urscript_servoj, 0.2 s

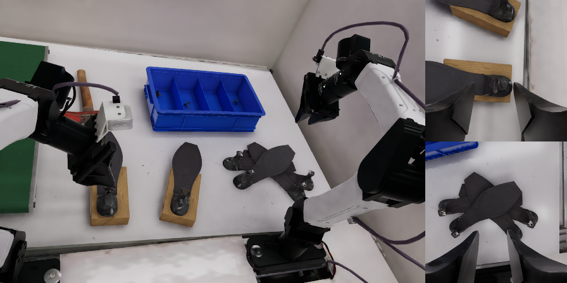R joints -18 72 69 -56 -5 -8, 269 -380 204, 48 -8 -87, -17 -99 -1, 35. L joints -21 63 41 -42 53 51, 157 115 139, -5 -84 -54, -99 -3 15, 48. Camera -267 192 715, 61 -39 -69, -25 -92 30
servoj([-0.3204, 1.2587, 1.2112, -0.9806, -0.0801, -0.1326]) # right
rq_move(151) # right
servoj([-0.3646, 1.1029, 0.7073, -0.7380, 0.9280, 0.8862]) # left
rq_move(115) # left

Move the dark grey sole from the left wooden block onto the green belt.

rq_move(149) # right
servoj([-0.3868, 1.1041, 0.6625, -0.6845, 0.9761, 0.8770]) # left
rq_move(116) # left
